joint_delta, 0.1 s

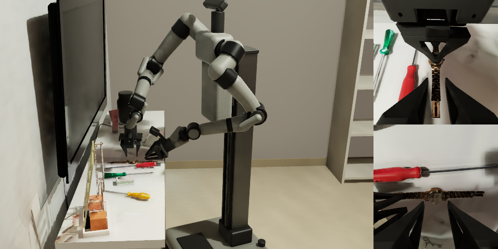R joints -40 7 -69 -76 12 72 -28, 449 12 43, 0 0 -100, 94 -33 0, 44. L joints 43 25 -22 -128 -7 19 4, 381 33 31, 81 -30 -50, -34 -94 1, 31. Torso joints 680. Base. Camera 858 1731 824, -34 -87 -34, -93 37 0

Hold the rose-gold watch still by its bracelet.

R499496498509501500500501 L500498501503500500499501 B500500500
